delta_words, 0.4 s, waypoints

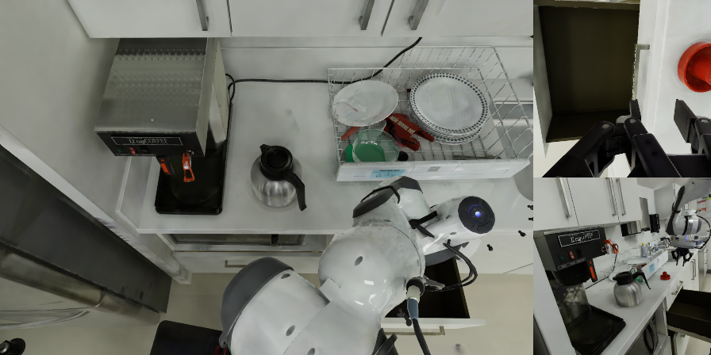R 382 910 285, 4 98 21, -2 -21 98, 38. Camera 1023, -1 89 45, 100 1 0

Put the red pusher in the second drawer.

R left 13 up 4 away 110 tipnear 12 cw 1 tipleft 3 open 1
